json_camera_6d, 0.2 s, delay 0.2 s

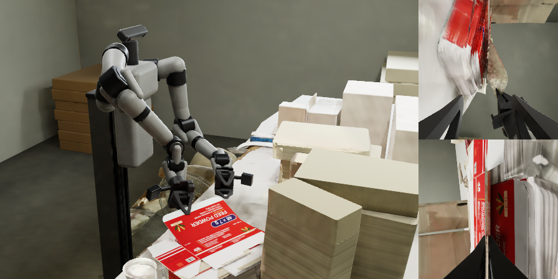R -69 224 1475, 28 64 -72, -24 77 59, 2. L 60 180 1697, 7 37 -93, 5 -93 -37, 49. Camera 841, 0 -94 -34
{"right": {"position": [-0.069, 0.224, 1.475], "rotation": [-0.930, -0.003, -0.367, -0.237, 0.769, 0.594], "gripper": 0.002}, "left": {"position": [0.060, 0.180, 1.697], "rotation": [0.996, 0.018, 0.084, 0.048, -0.929, -0.368], "gripper": 0.049}}

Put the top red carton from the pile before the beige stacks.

{"right": {"position": [-0.079, 0.203, 1.523], "rotation": [-0.874, 0.034, -0.485, -0.276, 0.786, 0.553], "gripper": 0.000}, "left": {"position": [0.060, 0.180, 1.697], "rotation": [0.996, 0.017, 0.084, 0.047, -0.929, -0.368], "gripper": 0.049}}
